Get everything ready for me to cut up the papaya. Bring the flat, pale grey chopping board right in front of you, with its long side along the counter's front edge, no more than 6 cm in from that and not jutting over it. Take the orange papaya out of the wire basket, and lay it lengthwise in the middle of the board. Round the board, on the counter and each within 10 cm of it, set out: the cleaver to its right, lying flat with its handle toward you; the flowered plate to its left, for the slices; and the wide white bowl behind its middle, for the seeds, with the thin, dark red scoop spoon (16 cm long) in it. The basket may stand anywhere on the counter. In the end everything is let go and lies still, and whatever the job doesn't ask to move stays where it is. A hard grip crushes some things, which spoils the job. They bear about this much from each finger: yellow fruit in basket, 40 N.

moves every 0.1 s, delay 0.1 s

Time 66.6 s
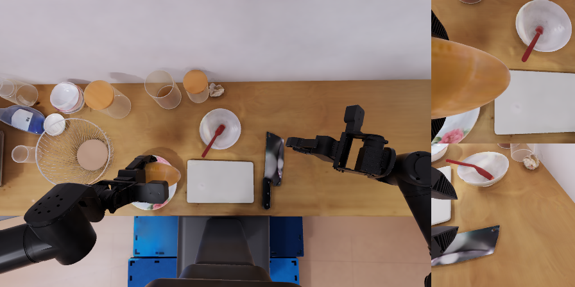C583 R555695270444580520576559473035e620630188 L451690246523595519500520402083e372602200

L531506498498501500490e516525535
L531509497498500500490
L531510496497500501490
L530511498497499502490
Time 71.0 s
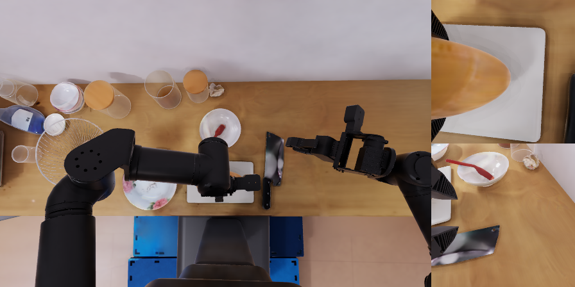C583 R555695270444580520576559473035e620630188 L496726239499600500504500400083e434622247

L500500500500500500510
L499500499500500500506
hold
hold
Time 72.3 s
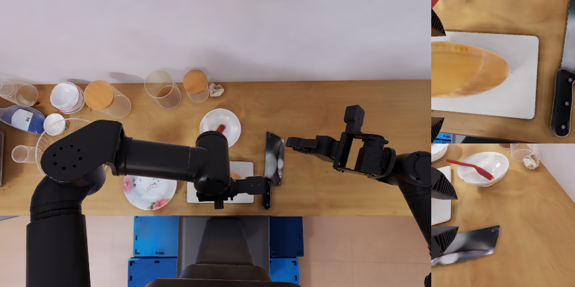C583 R555695270444580520576559473035e620630188 L496704238500600499504499400094e430610250

L479457505501494500500
L469464505501491500500
L463469506502489500500
L462479504501490500500e461475486
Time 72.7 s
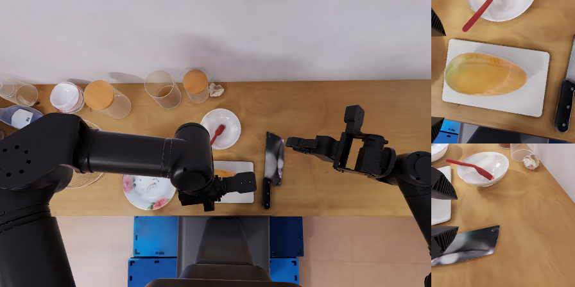C583 R555695270444580520576559473035e620630188 L482688239500600499518499402094e418597248

L469488503501492500500e469481487
L475492502501494501500
L481494501500495501500
L485496501500496500500
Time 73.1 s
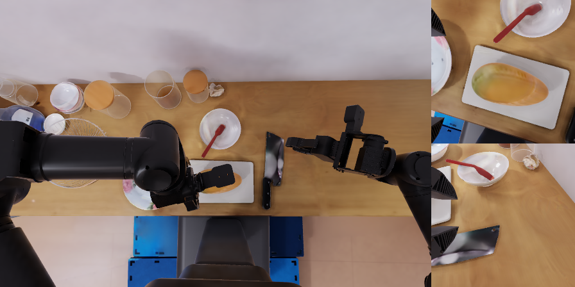C583 R555695270444580520576559473035e620630188 L474685240500600500526500403094e408592245

L486498501
L488499500500498500500
L491498500
L493498501500499500500e495492497
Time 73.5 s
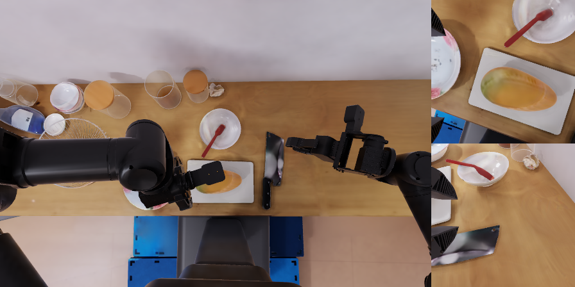C583 R555695270444580520576559473035e620630188 L469685240500600500529500404094e403591242

L493499501500499501500e497492497
L493499502
L493499500500498500500
L493499500
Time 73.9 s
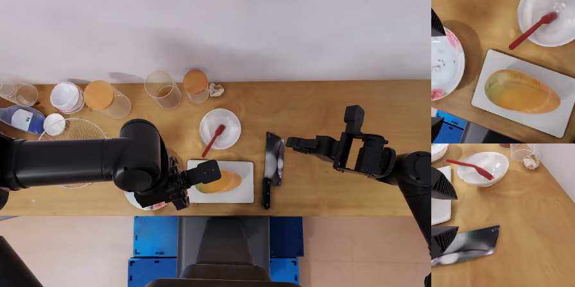C583 R555695270444580520576559473035e620630188 L467684241500600499531500405094e401590241

L496500500
hold
hold
hold
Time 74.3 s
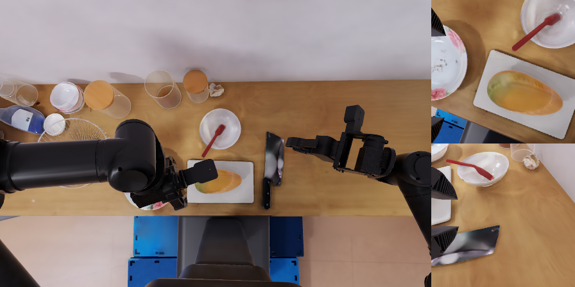C583 R555695270444580520576559473035e620630188 L466684241500600499531499405094e400590240

hold
hold
hold
hold
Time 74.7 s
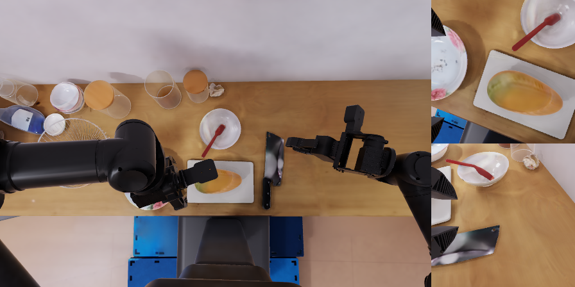C583 R555695270444580520576559473035e620630188 L466684241500600500531500405094e400590240

hold
hold
hold
hold
